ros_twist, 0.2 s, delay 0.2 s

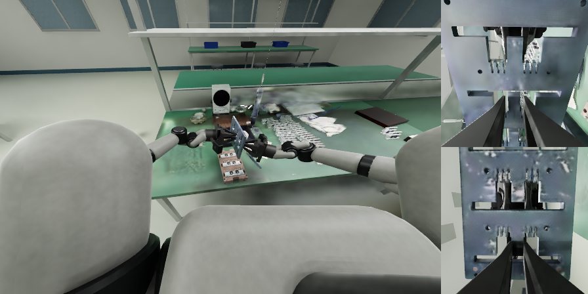R 443 -37 192, 26 96 10, -16 14 -98, 12. L 500 -5 187, 13 -98 -16, -17 14 -98, 20. Base. Camera 62 59 566, 70 0 -72, 0 -100 0

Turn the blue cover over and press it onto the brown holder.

right_twist: {linear: {x: 0.000, y: 0.000, z: 0.000}, angular: {x: 0.00, y: 0.00, z: 0.00}}
right_gripper: {position: 0.000}
left_twist: {linear: {x: 0.000, y: 0.001, z: 0.001}, angular: {x: 0.00, y: 0.00, z: 0.00}}
left_gripper: {position: 0.000}
cmd_vel: {linear: {x: 0.000, y: 0.000}, angular: {z: 0.00}}
